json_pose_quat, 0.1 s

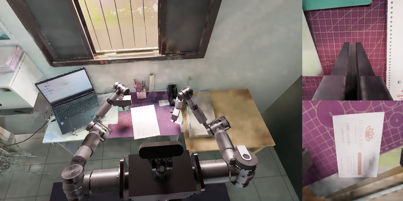R 517 -197 56, 1 0 -100, 89 -45 1, 76. L 613 227 92, 0 0 -100, -7 -100 0, 0. Camera -159 38 1314, 56 -3 -83, -8 -100 -2
{"right": {"position": [0.517, -0.197, 0.056], "rotation": [0.000, 0.852, 0.523, 0.005], "gripper": 0.076}, "left": {"position": [0.613, 0.227, 0.092], "rotation": [0.001, 0.999, -0.033, 0.000], "gripper": 0.000}}

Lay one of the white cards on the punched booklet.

{"right": {"position": [0.517, -0.201, 0.047], "rotation": [-0.001, 0.854, 0.521, 0.001]}}
